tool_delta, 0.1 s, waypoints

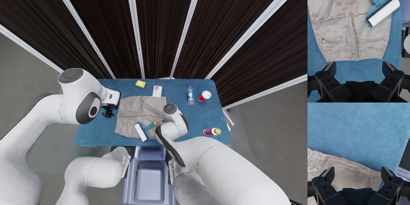R 143 769 83, 16 98 -15, 31 -19 -93, 85. L -243 555 166, 1 100 -2, -9 -1 -100, 85. Camera 874, 1 94 35, 100 -1 0

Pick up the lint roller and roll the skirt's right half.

R463487494504482490471
